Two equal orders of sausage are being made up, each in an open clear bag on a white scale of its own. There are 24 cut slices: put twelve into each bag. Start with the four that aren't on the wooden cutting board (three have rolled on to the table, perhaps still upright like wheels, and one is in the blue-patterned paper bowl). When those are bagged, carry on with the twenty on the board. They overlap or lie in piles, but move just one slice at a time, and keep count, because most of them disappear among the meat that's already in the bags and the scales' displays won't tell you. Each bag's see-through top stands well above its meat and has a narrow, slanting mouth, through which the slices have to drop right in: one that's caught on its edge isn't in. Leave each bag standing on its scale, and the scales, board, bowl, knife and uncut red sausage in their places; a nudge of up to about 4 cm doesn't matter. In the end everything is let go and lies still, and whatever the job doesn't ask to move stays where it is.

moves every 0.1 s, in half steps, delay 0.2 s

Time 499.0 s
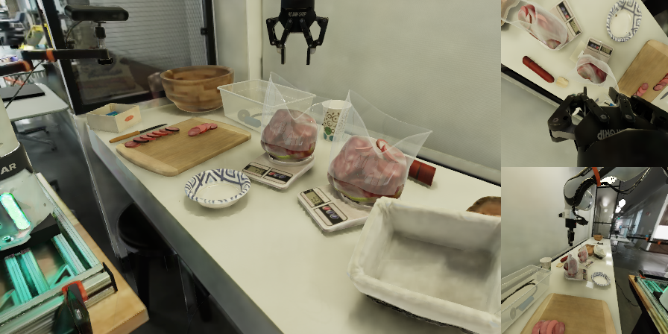C528 R522539450501600503404500527058e421439392

R312570569503524493500
R331590556506528491500
R349610546507530490500
R358622542509530491500
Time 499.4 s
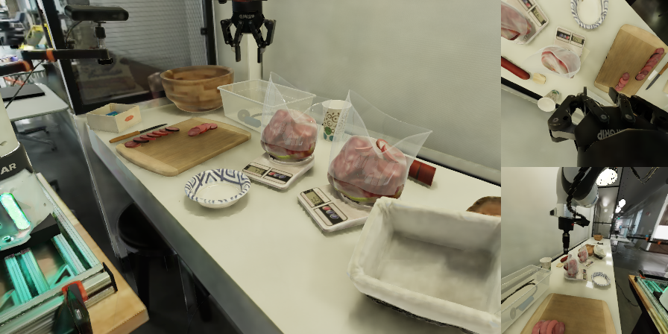C528 R494543469500600505406499534058e411434391

R362622544510530490507
R364620550510530490507
R366616556509530491507
R365614561509528491500
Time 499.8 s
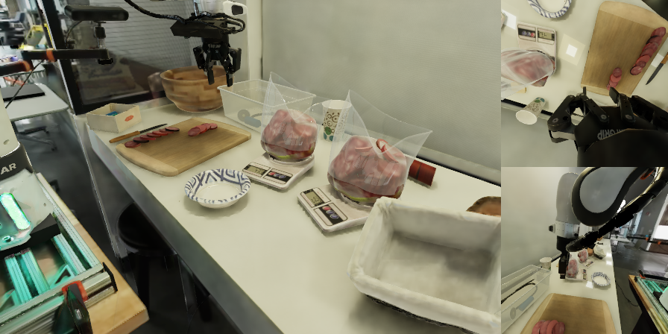C528 R473561479505599510412499548062e407434395

R375614559507526493500
R384614555507522493500
R421604534504516495500
R456594514502510496500
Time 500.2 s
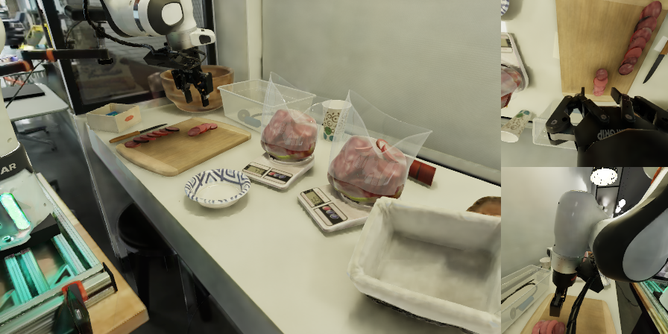C528 R453578490509599514419499559066e406439404

R497552492500506497500
R525512483499504496500
R528488485
R517480490
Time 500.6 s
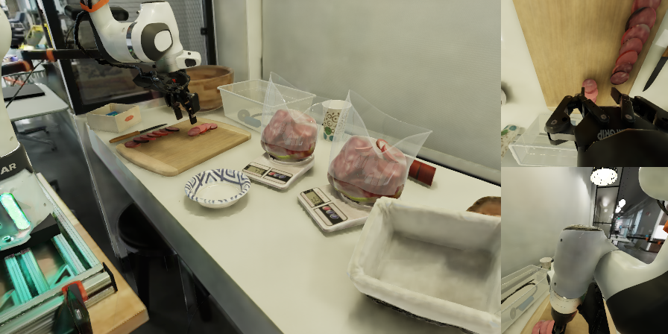C528 R445592493510598514422499563066e406444414

R505482489
R496486488
R495486486
R495486486
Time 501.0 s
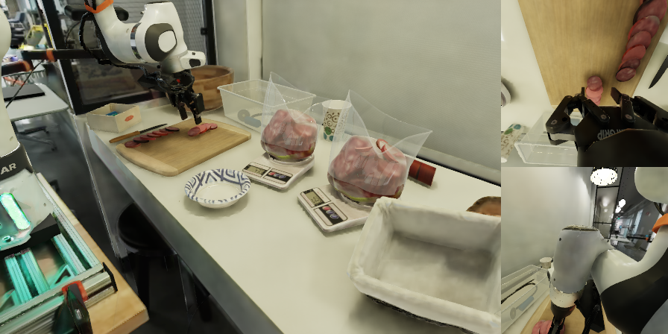C528 R449591493511598515423499564066e407445414

R495488486
R494490485
R492494486
R492498489
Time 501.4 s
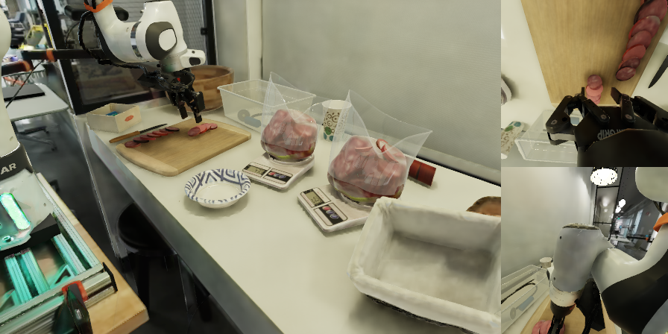C528 R449590493512598515422500563066e407444414

R495500493
R496502498
hold
hold
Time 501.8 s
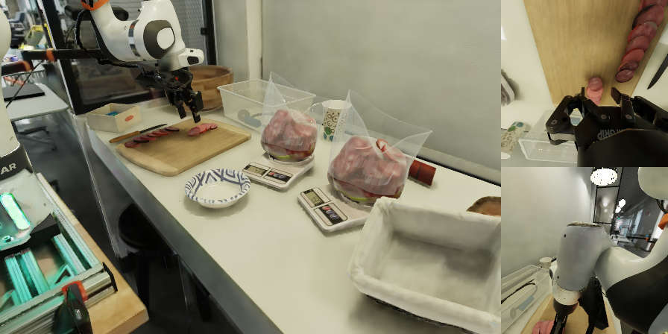C528 R448590492512598514423500563066e406443412

hold
hold
hold
R505518507
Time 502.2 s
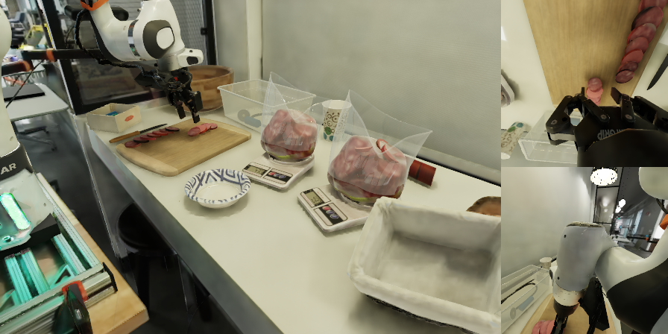C528 R448590491512598514423500563066e406443413

R507534510
R509550513
R512562516
R513560522
R515554524
R515542524506500498500
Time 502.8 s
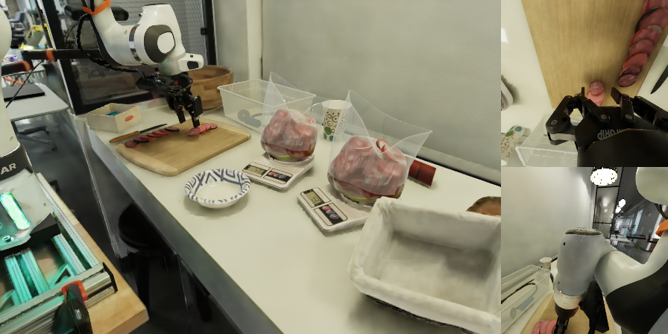C528 R447594490511599512423501563066e407445414

R513532522506500498500
R512522521506500498500
R511516522506500498500
R509514520506500498500
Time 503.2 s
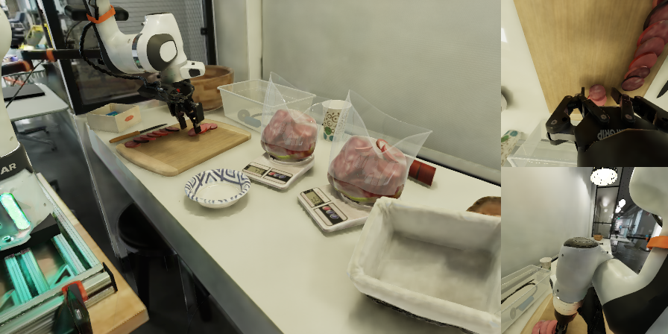C528 R448598491512599512422502563066e408448418

R509514520506500498500
R509514516
R507512510
R503508505
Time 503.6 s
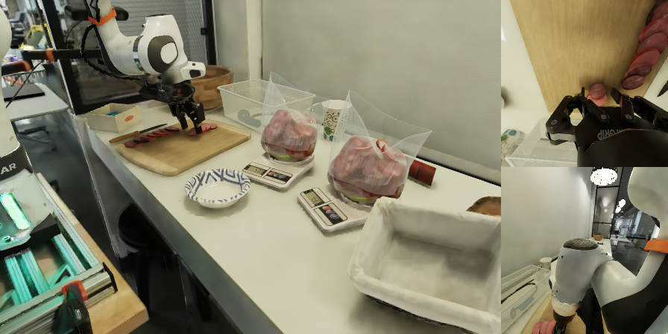C528 R448599492512598513422501563066e408449419

hold
hold
R499496498
R499494498
